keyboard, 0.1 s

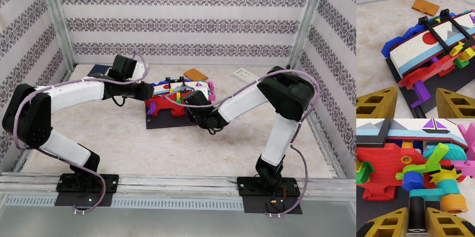R 74 731 827, -8 49 87, 99 -1 10, 16. L -125 646 837, 38 61 70, 90 -7 -43, 36. Camera 820, 0 69 73, 100 0 0

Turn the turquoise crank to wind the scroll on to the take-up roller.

R> r1 x6
